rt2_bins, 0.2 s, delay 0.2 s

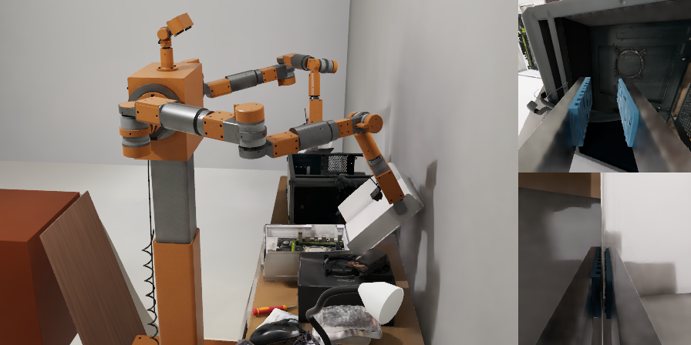R 707 -316 238, 48 14 -87, -15 99 8, 2. L 468 162 254, 3 -33 -94, -7 94 -33, 22. Camera 473 -1775 862, -10 93 -34, 99 10 0

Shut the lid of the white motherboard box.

0 122 127 131 130 120 128 255 128 128 128 128 128 128 191
